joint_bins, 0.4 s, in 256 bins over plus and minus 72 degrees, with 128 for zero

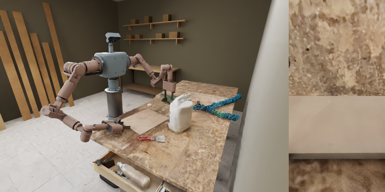R joints -96 49 78 -87 114 68 -99, 343 -228 19, 17 92 -35, 98 -18 -1, 82. L joints -128 -81 125 -103 -34 127 -123, 454 352 105, 0 0 -100, 97 -23 0, 82. Camera 1063 -1011 662, -53 78 -34, 83 56 0

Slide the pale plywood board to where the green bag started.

137 141 124 130 114 125 136 254 128 128 128 128 128 128 128 254
